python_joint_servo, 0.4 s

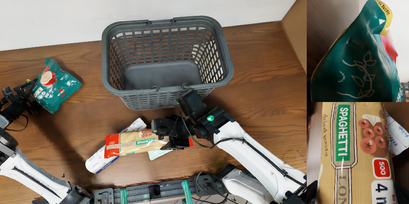R joints 27 68 44 -44 -36 -52, 174 -50 142, 1 65 -76, 100 -4 -2, 72. L joints 42 136 81 3 72 -40, 462 455 62, 79 -56 -25, 19 -17 97, 109. Camera 21 -1 830, 39 -5 -92, -13 -99 0
right.servo_j([0.466, 1.188, 0.760, -0.761, -0.624, -0.912])
right.gripper.move(0.072)
left.servo_j([0.733, 2.374, 1.420, 0.053, 1.250, -0.694])
left.gripper.move(0.109)

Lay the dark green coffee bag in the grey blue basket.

right.gripper.move(0.033)
left.servo_j([0.690, 2.354, 1.381, 0.112, 1.205, -0.788])
left.gripper.move(0.110)
